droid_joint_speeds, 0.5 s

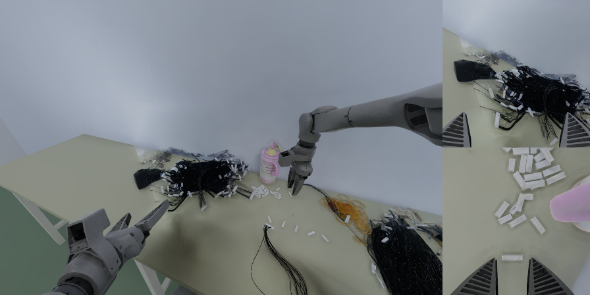R joints 30 -40 -128 -69 28 -16 63, 445 -310 35, 0 0 -100, 100 7 0, 39. L joints 141 -18 -9 -168 -18 32 -12, 214 250 176, 93 -2 -36, 11 -94 33, 119. Base. Camera -118 25 589, 86 0 -50, 0 -100 0

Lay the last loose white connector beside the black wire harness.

[-0.07, 0.03, 0.00, 0.05, 0.00, -0.02, -0.04, 0.66, 0.00, 0.00, 0.00, 0.00, 0.00, 0.00, 0.00, 0.01, 0.000, 0.000, 0.000]
